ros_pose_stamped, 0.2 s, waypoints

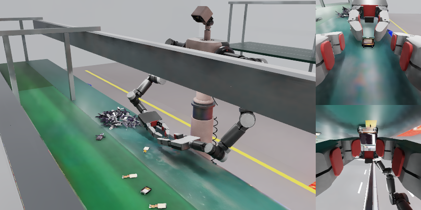R 308 12 33, -5 96 -26, -100 -4 3, 30. L 307 50 38, 7 -96 -28, -100 -6 -2, 106. Base. Camera 1095 1451 855, -43 -84 -34, -89 46 0
right_pose: {position: {x: 0.3085, y: 0.0118, z: 0.0330}, orientation: {x: -0.567, y: 0.556, z: 0.445, w: 0.413}}
right_gripper: {position: 0.0297}
left_pose: {position: {x: 0.3068, y: 0.0497, z: 0.0385}, orientation: {x: 0.578, y: -0.553, z: 0.444, w: 0.404}}
left_gripper: {position: 0.1060}
base: {forward: 0.0000, left: 0.0000, turn_left: 0.000}

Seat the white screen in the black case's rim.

right_pose: {position: {x: 0.3086, y: 0.0124, z: 0.0315}, orientation: {x: -0.567, y: 0.554, z: 0.447, w: 0.414}}
right_gripper: {position: 0.0294}
left_pose: {position: {x: 0.3096, y: 0.0482, z: 0.0431}, orientation: {x: 0.575, y: -0.552, z: 0.448, w: 0.405}}
left_gripper: {position: 0.1056}
